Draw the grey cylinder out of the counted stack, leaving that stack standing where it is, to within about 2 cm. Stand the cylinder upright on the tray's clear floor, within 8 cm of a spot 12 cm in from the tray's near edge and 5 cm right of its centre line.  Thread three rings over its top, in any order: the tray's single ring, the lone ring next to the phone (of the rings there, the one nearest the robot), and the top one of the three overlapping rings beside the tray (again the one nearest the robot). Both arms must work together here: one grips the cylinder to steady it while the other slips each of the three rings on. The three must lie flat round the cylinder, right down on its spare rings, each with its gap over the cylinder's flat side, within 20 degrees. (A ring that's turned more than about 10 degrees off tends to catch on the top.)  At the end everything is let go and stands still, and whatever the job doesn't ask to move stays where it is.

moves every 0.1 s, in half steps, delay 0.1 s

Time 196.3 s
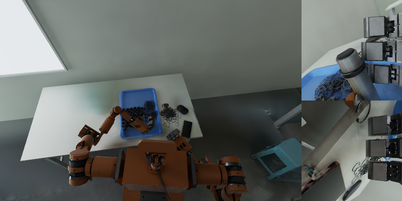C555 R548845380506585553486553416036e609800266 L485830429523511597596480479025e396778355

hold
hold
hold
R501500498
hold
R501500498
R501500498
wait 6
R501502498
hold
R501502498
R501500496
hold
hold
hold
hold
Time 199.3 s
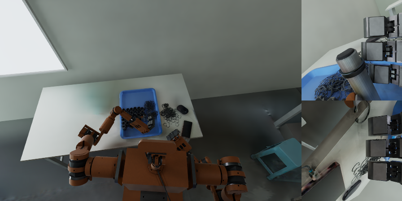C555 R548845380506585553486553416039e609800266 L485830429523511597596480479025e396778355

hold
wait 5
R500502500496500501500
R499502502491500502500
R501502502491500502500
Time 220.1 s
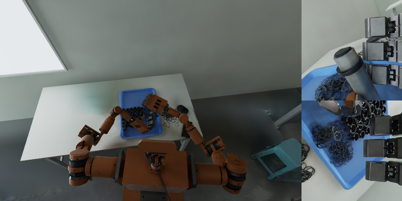C555 R497794428505598517518515403032e602786339 L486830429523510597596480479026e396778355

R473510501
R471510500
R471508500
R473508501498498501500
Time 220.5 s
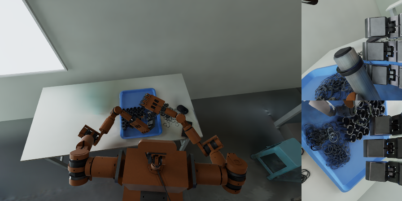C555 R492796429505598517518516403032e598785339 L486830429523510597596480479026e396778355

R473510501
R475508501
R484512499
R492518500
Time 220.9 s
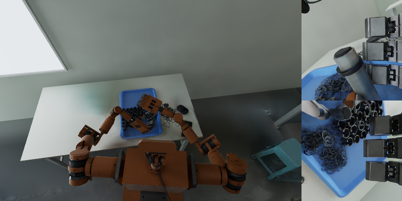C555 R487798429505599516519515403032e594784340 L486830429523510597596480479026e396778355

R496520499
R496516499
R496514499
R498514499
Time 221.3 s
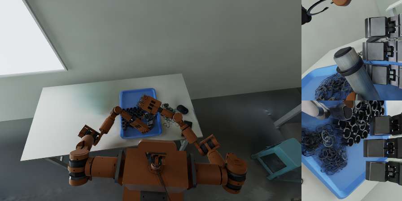C555 R486801430505599517519515403032e593785340 L486830429523510597596480479026e396778355

R498512499
R498512499
R496510499
R498510499
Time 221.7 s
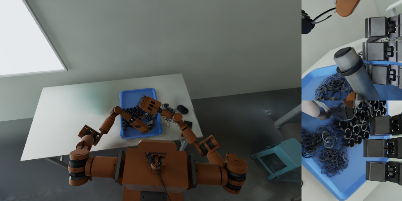C555 R485803430505599516519515403032e592785339 L486830429523510597596480479026e396778355

R498508499
R498508499
R498506499
R499506498
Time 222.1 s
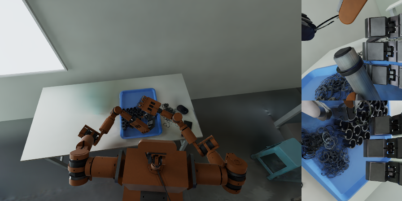C555 R485805430505599516519515403032e591785339 L486830429523510597596480479026e396778355

R498504499
R498504499
R498504499
R500504500
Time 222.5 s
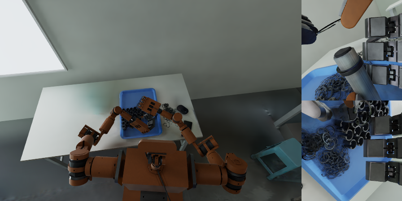C555 R485806430505599516519515403032e591785338 L486830429523510597596480479026e396778355

R500506500e507498504
R499506498e509498505
R497504497
R499504502
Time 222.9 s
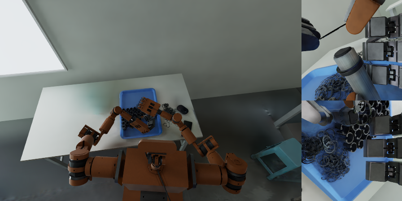C555 R484808428504599516520515403032e591785338 L486830429523510597596480479026e396778355

R500504500
R498504499
hold
hold
